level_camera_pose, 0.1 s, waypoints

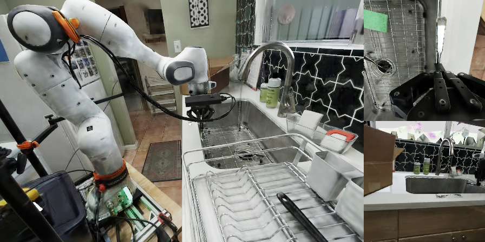R 47 366 674, 0 100 1, -100 0 4, 3. Camera 682, -6 44 90, 99 13 0
R512592419500600501400500504003

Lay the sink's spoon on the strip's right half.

R500595415500600500400500504000
